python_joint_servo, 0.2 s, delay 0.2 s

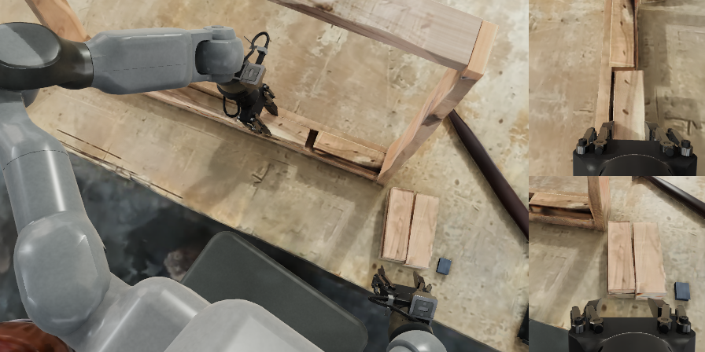R joints 21 21 -102 131 92 -6 42, 356 -171 77, 51 23 -83, 41 -91 0, 68. L joints -23 -33 85 -87 -42 21 39, 473 227 69, 10 -41 -91, -97 -25 0, 43. Camera 108 -7 1310, 20 14 -97, 57 -82 0
right.servo_j([0.359, 0.369, -1.787, 2.283, 1.607, -0.113, 0.742])
right.gripper.move(0.068)
left.servo_j([-0.402, -0.581, 1.489, -1.518, -0.735, 0.368, 0.682])
left.gripper.move(0.043)

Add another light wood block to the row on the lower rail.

right.servo_j([0.297, 0.501, -1.766, 2.150, 1.641, -0.057, 0.719])
right.gripper.move(0.069)
left.servo_j([-0.351, -0.637, 1.486, -1.466, -0.747, 0.339, 0.652])
left.gripper.move(0.056)
